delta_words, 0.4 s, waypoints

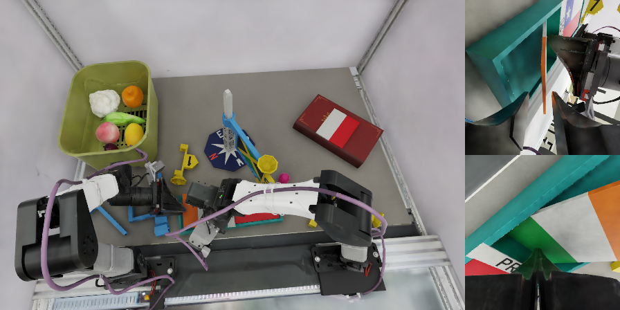R -45 785 195, -20 98 -2, -86 -17 48, 0. L -166 746 191, 87 48 11, 48 -88 4, 30. Camera 816, -1 89 45, 100 1 0

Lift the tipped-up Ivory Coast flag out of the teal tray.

R right 1 down 3 near 1 tipaway 0 L right 18 down 6 near 2 tipnear 1 ccw 1 tipright 2 close 1
